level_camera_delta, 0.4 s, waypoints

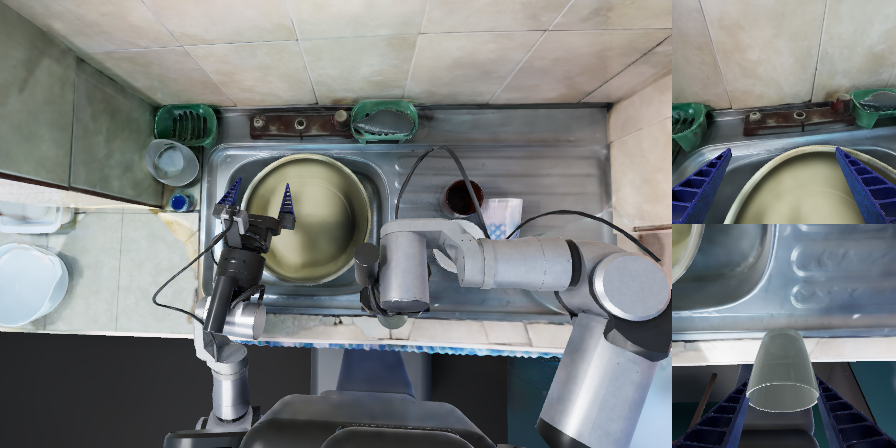R 52 798 -125, -1 95 -32, 100 1 -2, 62. L -219 770 143, 14 25 96, 99 0 -15, 103. Camera 896, -8 99 8, 100 8 0

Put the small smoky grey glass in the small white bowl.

R607473597502500501459
